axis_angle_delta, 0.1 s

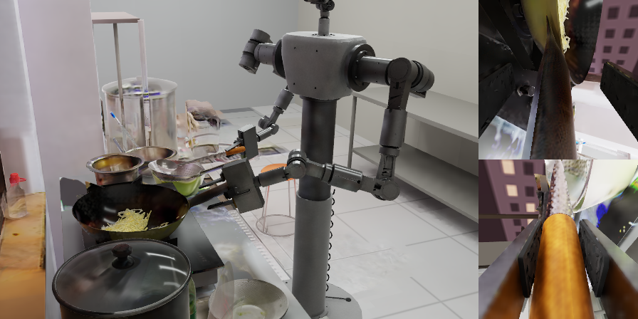R 87 -479 174, 98 -1 -19, -19 -5 -98, 28. L 639 69 291, 57 -73 -37, 21 -30 93, 69. Base. Head -15 48. Camera 1549 1264 969, -62 -71 -34, -75 66 0

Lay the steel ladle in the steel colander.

right position: 0.0 0.0 -1.8; rotation: 0.37 0.92 -0.16 1.5; gripper: 0.0
left position: 0.0 -1.4 -0.5; rotation: -0.97 -0.20 0.14 0.6; gripper: 6.2
base: 0.0 0.0 0.0
head: 0.1 -0.1
